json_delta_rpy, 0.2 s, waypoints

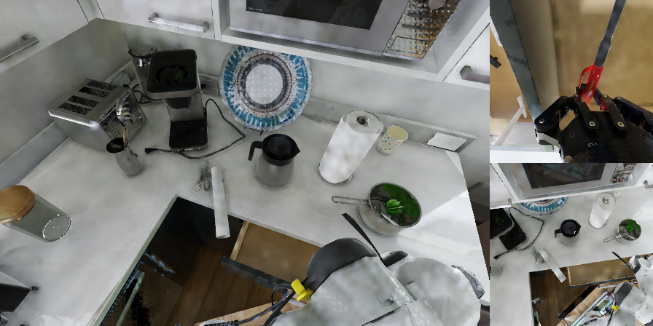R 25 -606 -90, -14 -16 -98, 84 -55 -3, 33. Camera 95 -42 815, 57 -13 -81, -21 -98 0

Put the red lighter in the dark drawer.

{"arm": {"position": {"x": -5.4, "y": -15.9, "z": -31.6}, "rotation": {"roll": -0.7, "pitch": -1.5, "yaw": 1.0}, "grip": 0.01}}
